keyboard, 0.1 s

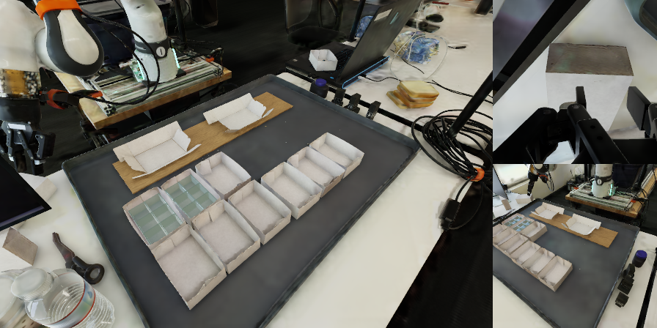R -504 412 381, -8 88 -48, 99 0 -16, 43. Camera 469, 0 72 70, 100 -1 0

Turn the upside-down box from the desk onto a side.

> a2 f1 w3 k1 e1 z41
